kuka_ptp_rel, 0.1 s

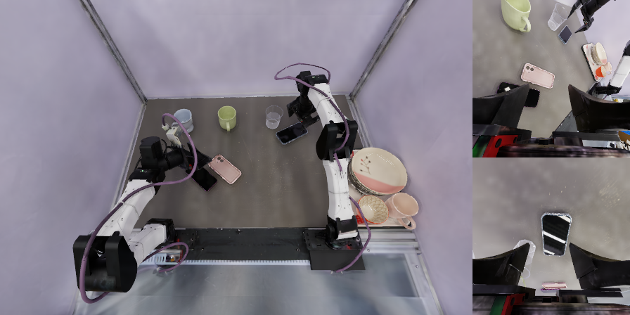R joints 8 147 145 -78 13 69, 515 -237 71, 18 -18 -97, -88 -47 -7, 90. L joints -1 58 31 -4 43 -15, 275 179 168, 62 -69 -39, -44 -71 55, 87. Camera -110 17 857, 48 4 -87, 1 -100 -4

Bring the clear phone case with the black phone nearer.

R: PTP_REL {A1 0.01, A2 0.13, A3 0.29, A4 -0.15, A5 0.01, A6 0.14}
R: GRIP(90.6)
L: PTP_REL {A1 0.14, A2 -0.09, A3 -0.03, A4 0.02, A5 0.11, A6 -0.02}
L: GRIP(88.1)
